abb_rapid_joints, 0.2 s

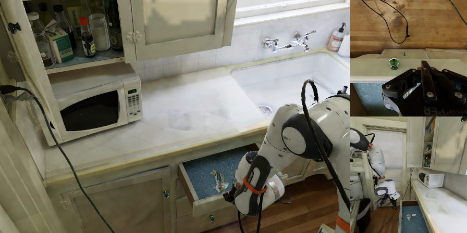R joints -19 29 -1 -149 -3 188 15, 420 -155 -83, 14 -7 -99, 54 84 2, 0. Camera 158 572 1075, 46 -58 -68, -78 -62 0
MoveAbsJ [-19.1,29.4,-1.4,-148.8,-2.9,187.9,14.7], vmax, fine, tool0;
g_MoveTo 0.4;

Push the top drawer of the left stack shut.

MoveAbsJ [-15.7,39.6,-4.6,-143.8,-1.9,196.8,14.9], vmax, fine, tool0;
